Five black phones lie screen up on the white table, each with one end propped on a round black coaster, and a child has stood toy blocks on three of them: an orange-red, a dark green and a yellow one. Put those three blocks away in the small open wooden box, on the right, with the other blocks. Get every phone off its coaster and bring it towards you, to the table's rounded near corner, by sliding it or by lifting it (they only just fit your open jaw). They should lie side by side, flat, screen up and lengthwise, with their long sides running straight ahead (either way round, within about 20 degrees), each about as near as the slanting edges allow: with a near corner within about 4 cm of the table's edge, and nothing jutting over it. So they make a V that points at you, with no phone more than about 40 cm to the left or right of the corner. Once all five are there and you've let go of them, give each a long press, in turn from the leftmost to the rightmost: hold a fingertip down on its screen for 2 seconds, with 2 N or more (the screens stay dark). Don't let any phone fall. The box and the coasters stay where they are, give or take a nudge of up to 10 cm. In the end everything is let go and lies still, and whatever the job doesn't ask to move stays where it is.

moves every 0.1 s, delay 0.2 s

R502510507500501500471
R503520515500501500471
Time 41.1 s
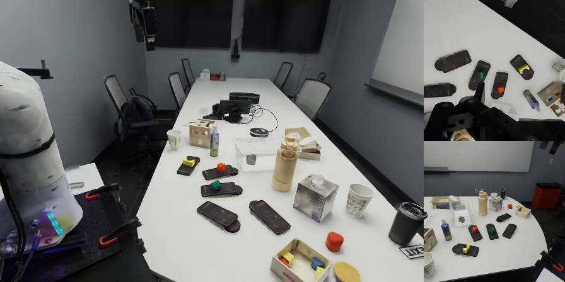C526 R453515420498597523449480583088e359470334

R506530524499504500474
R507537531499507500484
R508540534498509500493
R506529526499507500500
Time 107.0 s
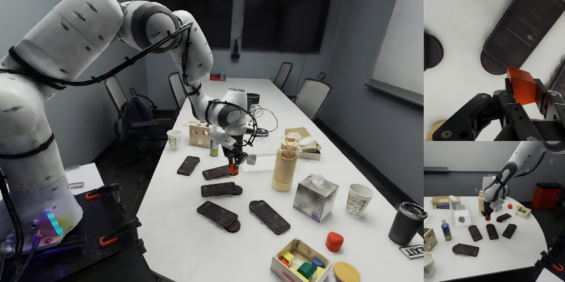C526 R528639464504600502435501576030e457500402

R518498472502502499490
R518498471502502499490
R519498470502502499490
R521499466502502499490
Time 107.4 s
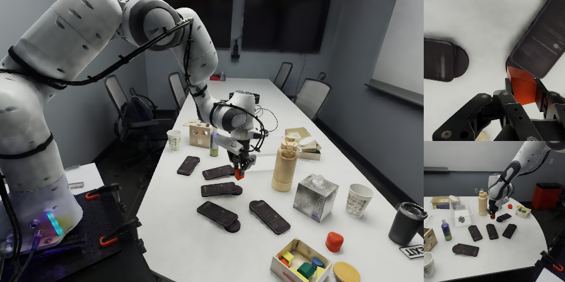C526 R533639452503600501437501578030e460499397

R518499472502502498490
R519499470502502498490
R519498469502502498490
R521498466502502499490
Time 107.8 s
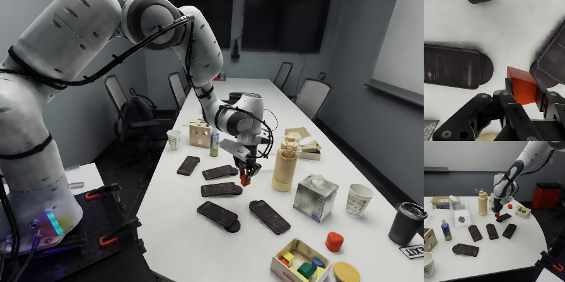C526 R538639441503600500439501579030e462498392

R519498473502502499490
R520499471
R520499469502502499490
R522499465
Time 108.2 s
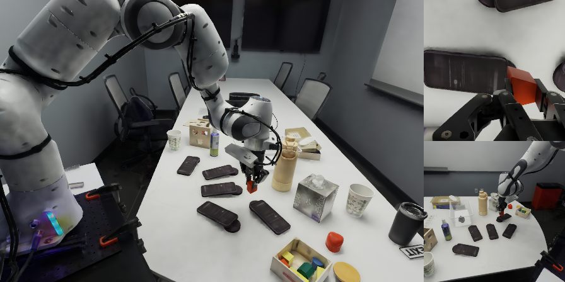C526 R543639430502600500441501581030e463497388

R519499472
R521499470501502499490
R522499469
R524499466500502500490
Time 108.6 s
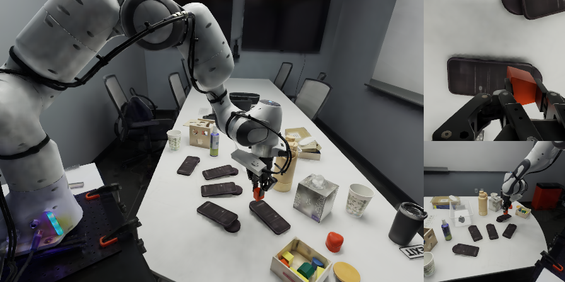C526 R548639419502600501442501582030e465497383

R523499473
R525499471501502500490
R526500470501502500490
R528501466501503500490
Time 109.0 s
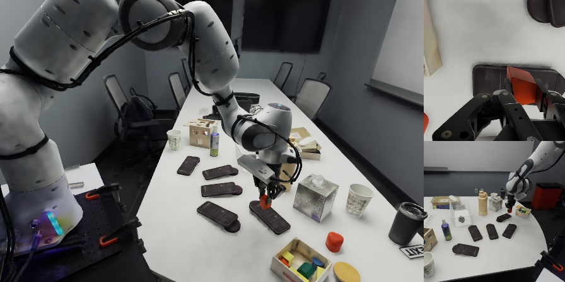C526 R551638409502600500444501583030e466497379

R526503472
R527505471
R529507470501502500490
R531508466
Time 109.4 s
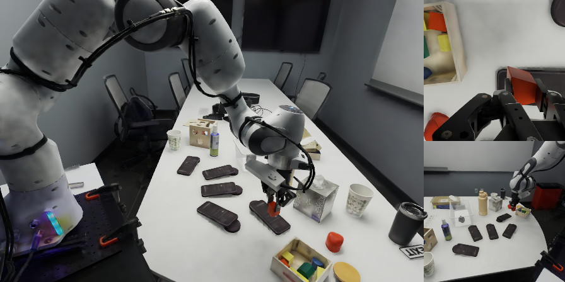C526 R557637397501600500447501585030e467498374

R529508472500502500490
R530510470
R531511469
R533511465501501499490
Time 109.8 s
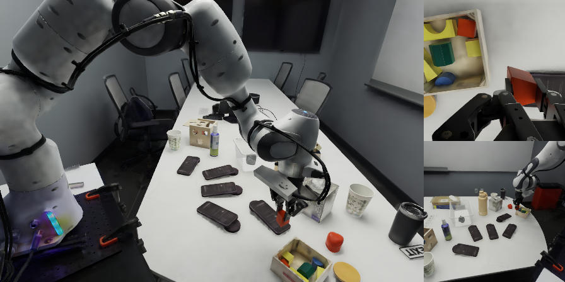C526 R561636386500600499448501586030e469500370

R529511472
R528515473
R527518476
R525519481
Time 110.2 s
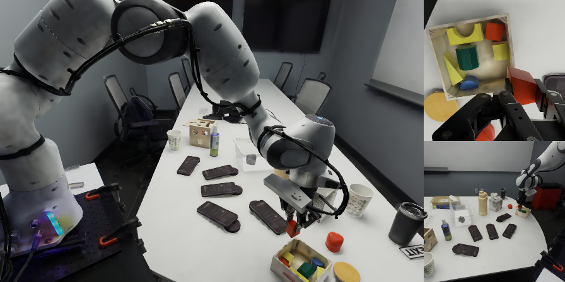C526 R566637375500600499449501586030e471503366

R522523488
R519526494
R516524499
R516523502
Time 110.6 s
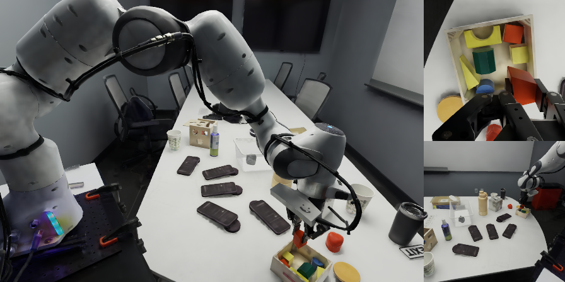C526 R569640369500600499449501586030e472506363

R516520503
R517518503
R518516504
R518516506
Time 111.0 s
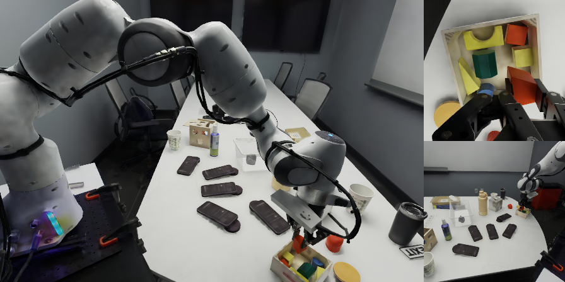C526 R570645369499600499449500586030e474511363

R518516507
R517514507
R515512505
R514510504
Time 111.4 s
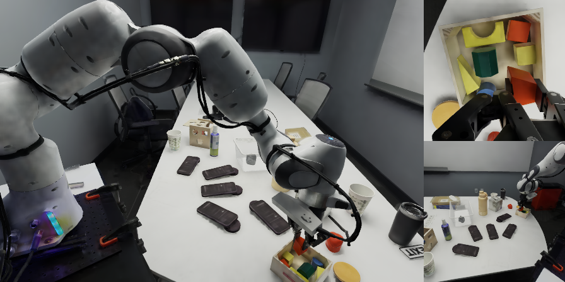C526 R571647369500600499449500586030e475513363

R513508503
R512508502
R511508502
R511507502
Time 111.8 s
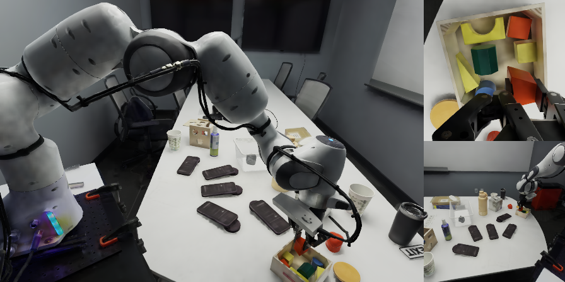C526 R572648370500600499449500586030e475515363

R510504502
R508500502
R505498502
R502497501
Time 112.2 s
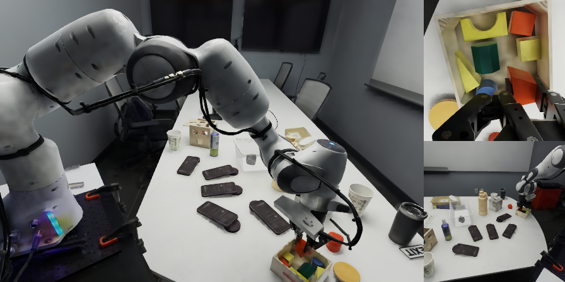C526 R574651370500600500449501586030e476518363

R500497500
R499498499
R498499499
R498499499
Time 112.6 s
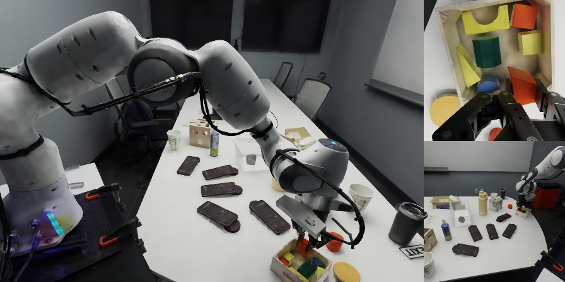C526 R575650371501600500449501586030e476519364

R498499499
R498499499
R498499499
R498499499
R498499499
R498499499
R498499499
R498499500
R498499500
R498499500
R498499500
R498502500
R499505500
R499507500
R501510500
R502509500
R503511500
R504513500
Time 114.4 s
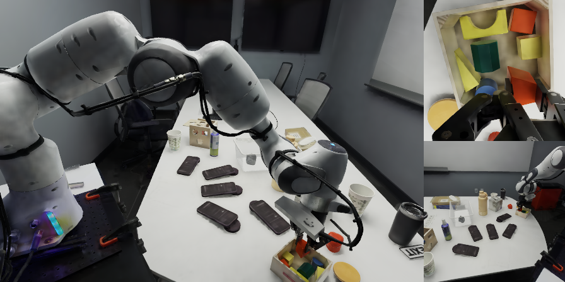C526 R574651371500600500449500586030e476519363

R504512500
R506514499
R507514498
R508513498
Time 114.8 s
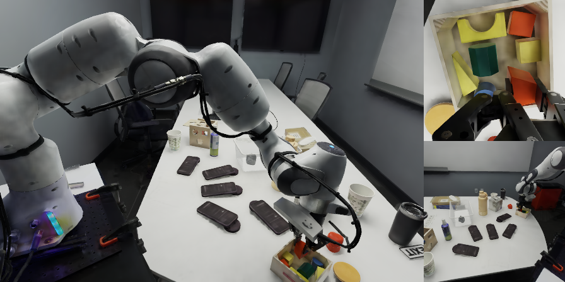C526 R573653371499600500449500586030e477520363

R510511498
R511509499
R512507500
R512507500
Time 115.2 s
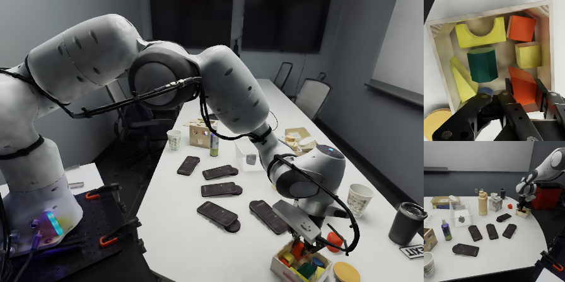C526 R572654370498600500449499586030e477521363

R512507500
R511507500
R508506500
R505504500
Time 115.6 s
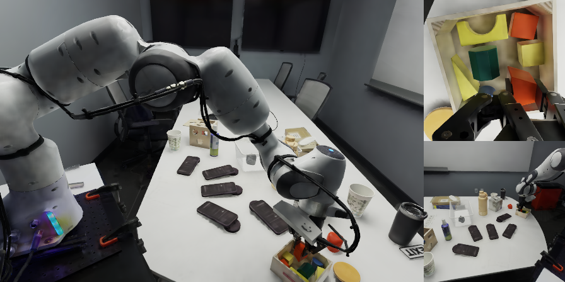C526 R573655370499600500450500586030e477522363

R503501500
hold
R500498500
R499498500
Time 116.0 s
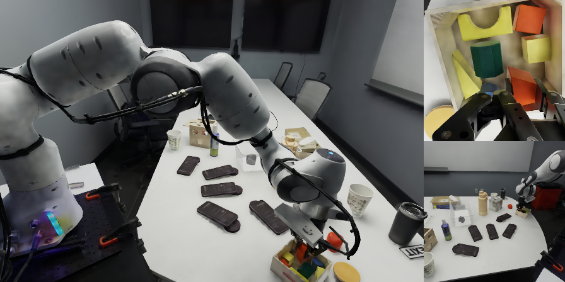C526 R575657370501600500450500586030e477524363

R498499500
R498499500
R498499500
R498499500
R498499500
R498499500
R498499500
R498499500
R498499499
R498499499
R498499499
R498499499
R498499499
R498498500500500501514
R498497500500500501509
R498497500500500501509
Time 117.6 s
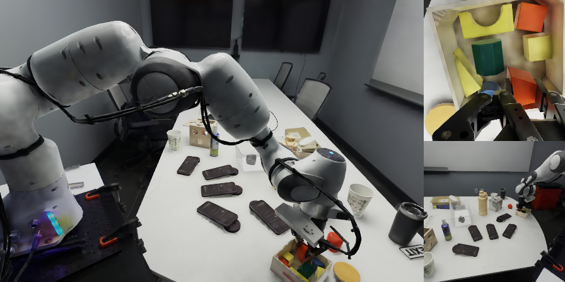C526 R575656370501600500449501586030e477524363

R498496500
R499491500
R498486500
R498475501
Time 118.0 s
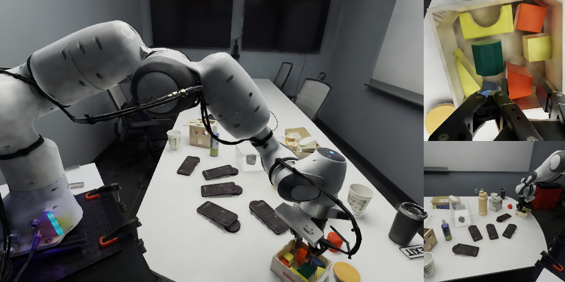C526 R575656370501600500449501586039e477524363

R496467502
R493464508
R490464514
R488474515
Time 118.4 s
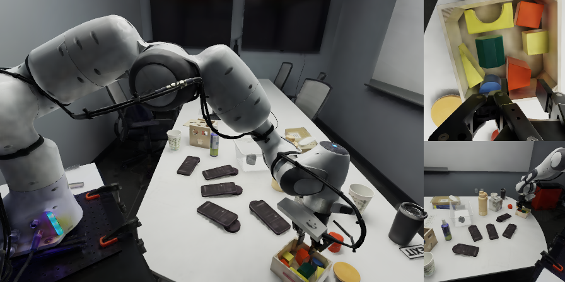C526 R576650370501600500449501586039e477520364

R488484515
R488492512
R490496510501503501500
R491497509501504501500
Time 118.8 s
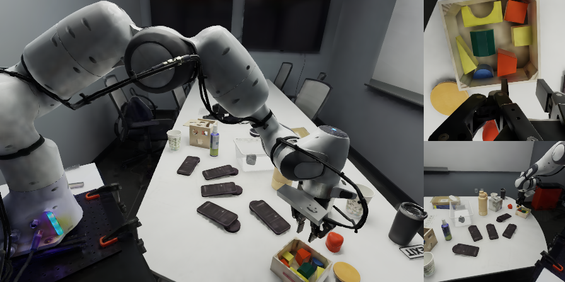C526 R575642374501600499447501585039e475514365

R494496508501504500500
R495496507500504500500
R496497505500504500500
R497497503500504500500
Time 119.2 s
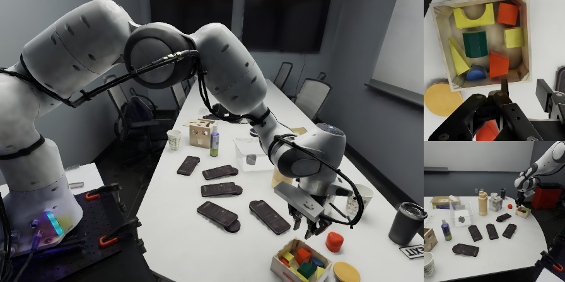C526 R573642376500600500447501585039e474512366

R498498502500503500500
R498498501500503500500
R498498501
R499499501
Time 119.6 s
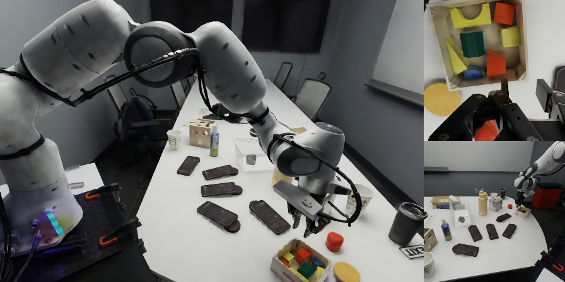C526 R573642377500600499447501585039e474512366

hold
hold
hold
hold
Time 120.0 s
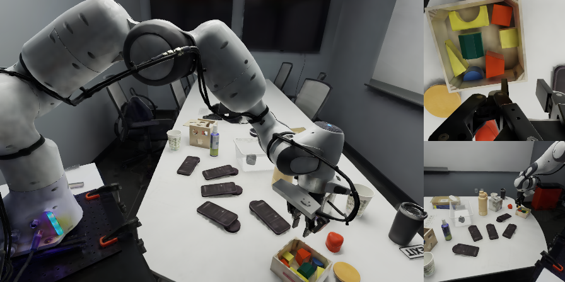C526 R573641377500600499449500586039e474511366

hold
R499501506500496499540
R497502512500493499540
R495502518500485498540
R495502520500479497538
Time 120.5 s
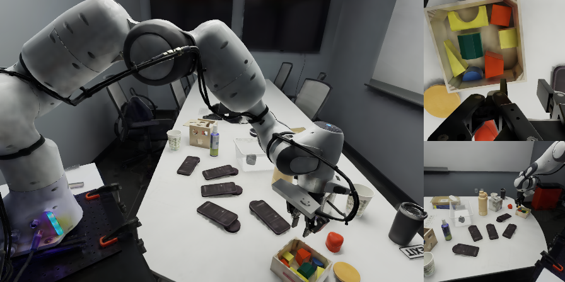C526 R572641378500600499449500586046e474511367

R495502521499474496529
R494501520499472496520
R494501520499470496511
R494501520500470496500
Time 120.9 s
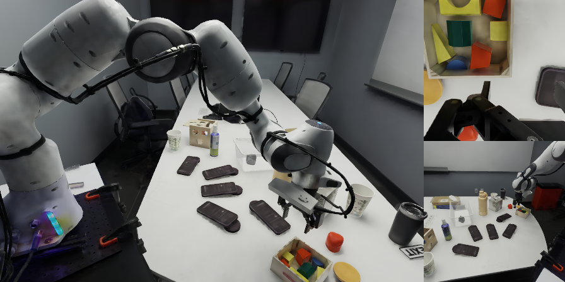C526 R571642383501600499438502578077e474510369

R494501520500470496500
R494500520500470496500
R494500520501470496500
R495500520501470496500
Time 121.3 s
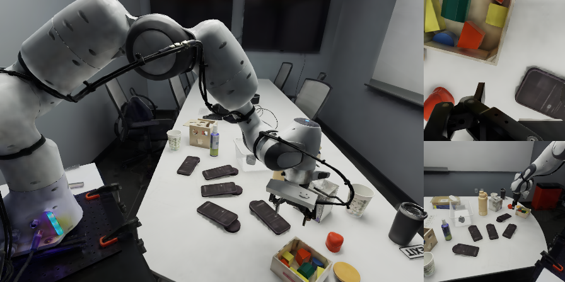C526 R568643390505600499417505556088e473508370

R495501519502470496500
R496501519502470496500
R496502519502470496500
R496502519502470496500
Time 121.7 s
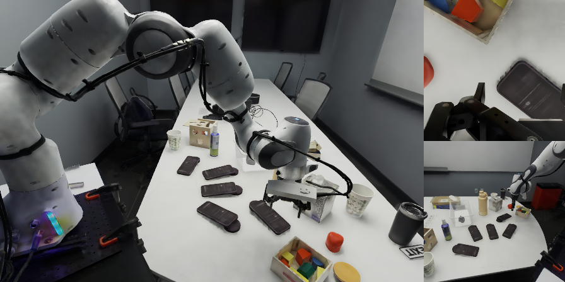C526 R566644396507600501407507535088e473508370

R497502520503470496500
R497503520503470496500
R498505520503470496500
R499507520504470496500
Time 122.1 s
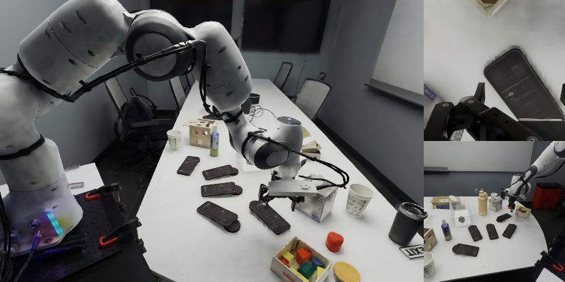C526 R563645403509599504401509505088e473507369

R501509520504471496500
R502511520505472496500
R504512518505474496500
R504513516505475496500
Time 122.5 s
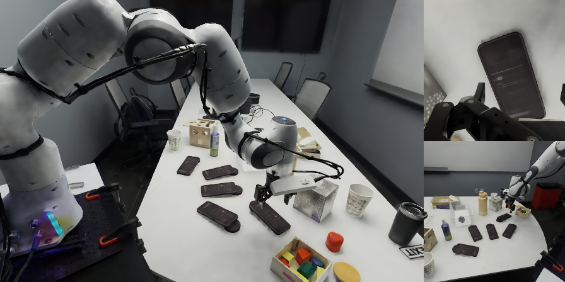C526 R560646409509599508403510478088e473508367

R506514515505478496500
R507514514505480496500
R509518513504485496500
R511520511504489497500
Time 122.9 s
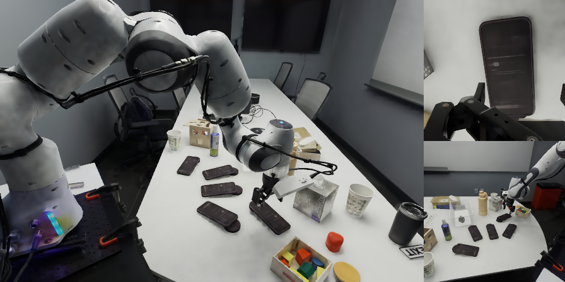C526 R558649413507599512411512457088e474511365

R513521510503492497500
R516518508503494497500
R517516506503496496500
R518514505503497496500
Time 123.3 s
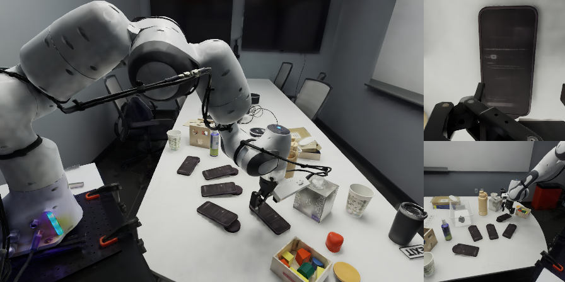C526 R556654415506599514415512449088e475514364

R517514505503497496500
R517514504502497497500
R517515503502497497500
R517514503502497497500
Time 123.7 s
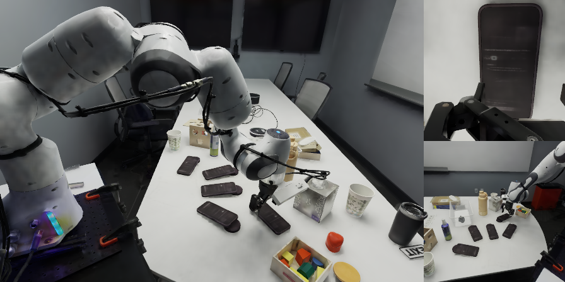C526 R556657416506599515415513448088e476517364

R517512503502497497500
R517509503502497496500
R517506503502498496500
R516505503501498496500
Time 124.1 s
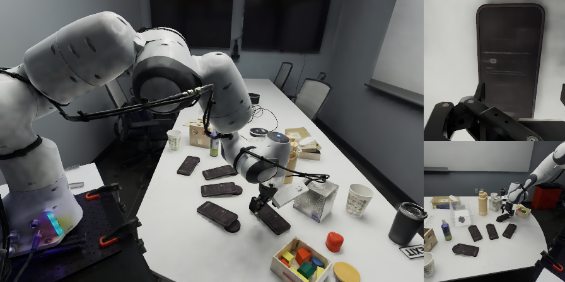C526 R556659416505599516416513448088e476519364

R516504503501498497500
R515504503501498497500
R514504503501498497500
R510504503
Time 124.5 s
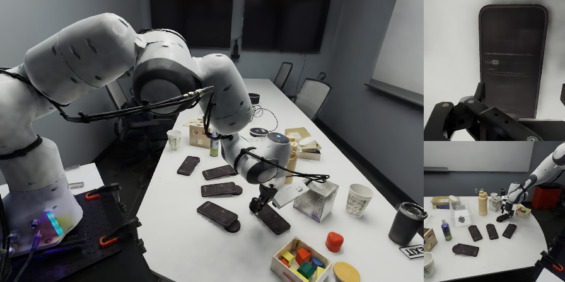C526 R557659416506599516416513448088e476519364

R506503502
R503501502
hold
R499498500
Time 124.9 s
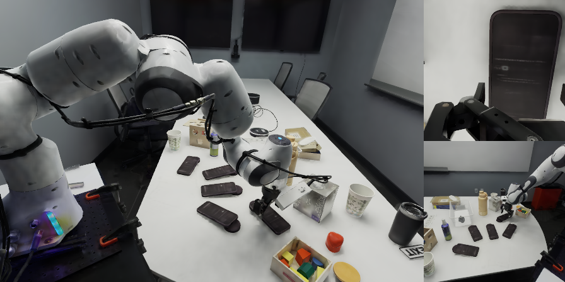C526 R560661417508598516417516446088e477523364

R498497499
R498498499
R498498498
R498498498
R498498498
R498498498
R498498498
R498498499
R498498499
R497498500
R497498500
R497498499
R498499499
R498499499
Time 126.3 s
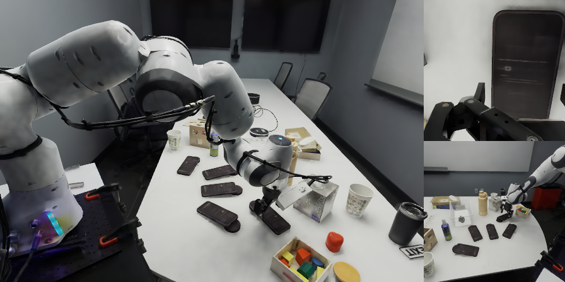C526 R561661417508598517417516447088e477523364

hold
hold
hold
hold
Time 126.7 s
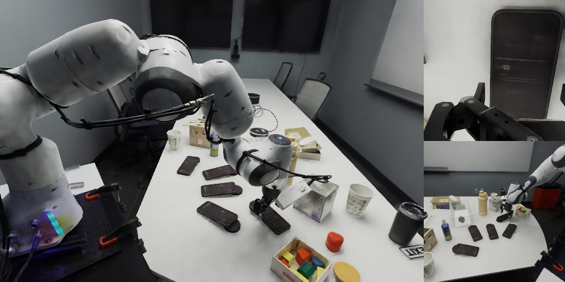C526 R560661417508598517417516446088e477522364

hold
R502504499
R503508498
R503512498
R503515499
R503515500
R504515501
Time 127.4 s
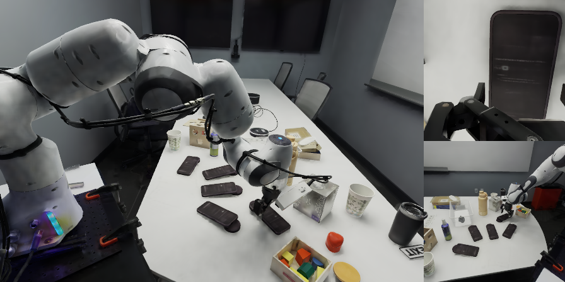C526 R560661416508598517417516446088e477522364

R507513501
R509511502500500500500
R511511502
R511511502498500503500
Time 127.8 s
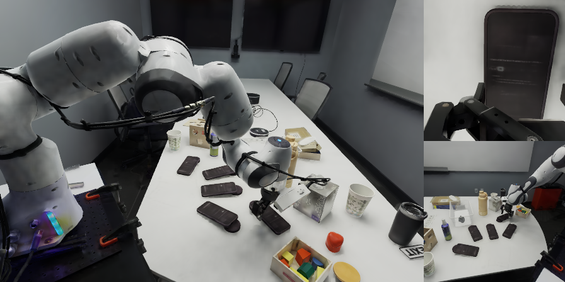C526 R559662416507598517417515446088e477523364

R510512503497500505500
R509513504496500507500
R509513507496501508500
R508513508496501508500
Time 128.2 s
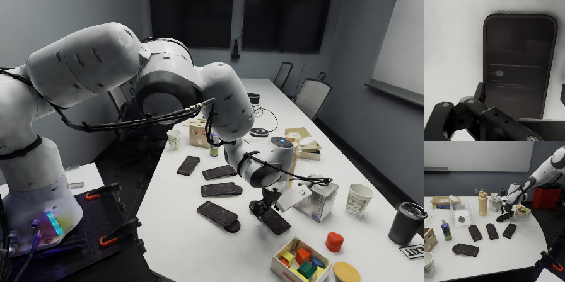C526 R559663415505599514417512446088e477524364

R507514508496501508500
R507513508497501506500
R507512507499501504500
R507511506
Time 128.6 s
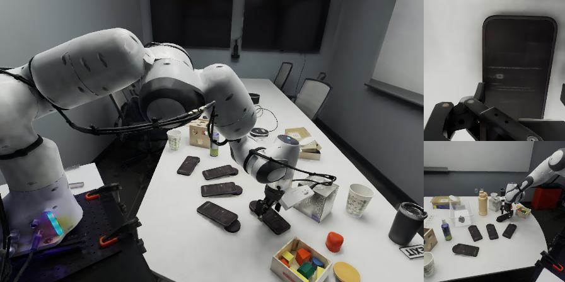C526 R560664415498600509416503445088e478527367

R506510505
R506509505
R505509506
R507507505
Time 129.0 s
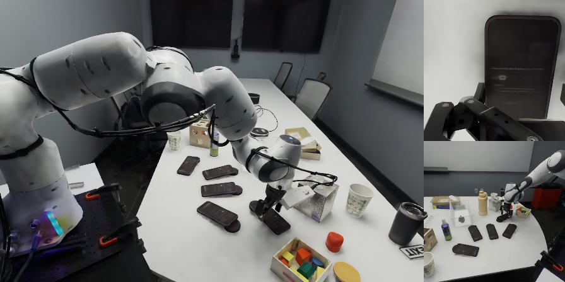C526 R560665415496600508416501445088e478529368

R508504503
R509500500
R508497498
R506496498
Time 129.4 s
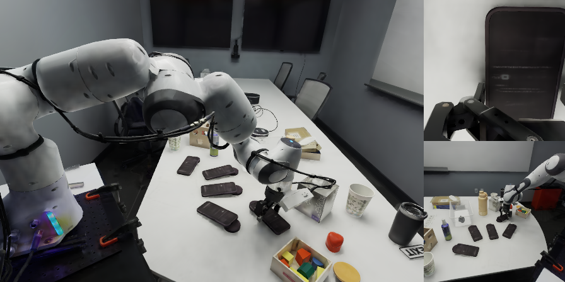C526 R560668417494599509416500446088e478532369

R502496498
R500498499
R498499499
R498499499
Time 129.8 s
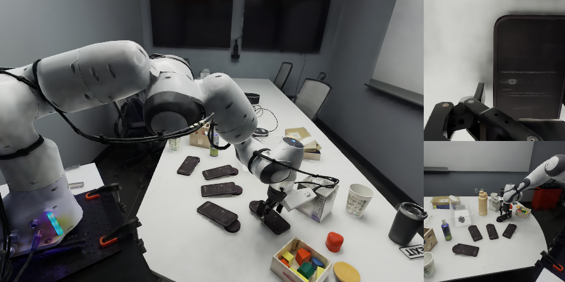C526 R562667417495599509416501446088e478533370

R498499500
R498499500
R498499500
R498499499
R498499499
R498499499
R498498500
R498498500
R498498500
R498498500
R499498500
R499498500
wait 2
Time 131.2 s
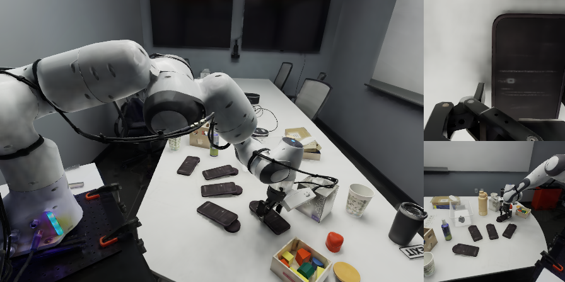C526 R561667417495599509416500446088e478533370

hold
R501501499500500500460
R501501499500500500460
R501501500500500500460
